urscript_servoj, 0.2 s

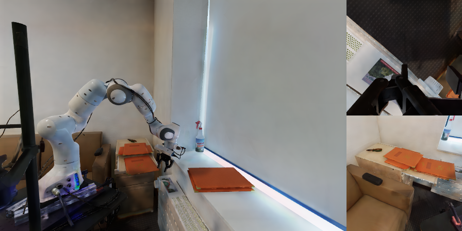R joints -61 42 28 -108 -19 129 -25, 470 -292 41, -18 23 -96, -1 97 24, 54. Camera -348 -858 546, 86 50 -11, 51 -86 3
servoj([-1.0580, 0.7389, 0.4961, -1.8816, -0.3391, 2.2457, -0.4428])
rq_move(93)

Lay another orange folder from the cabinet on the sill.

servoj([-1.1547, 0.8456, 0.5624, -1.8042, -0.2016, 2.1005, -0.6220])
rq_move(92)
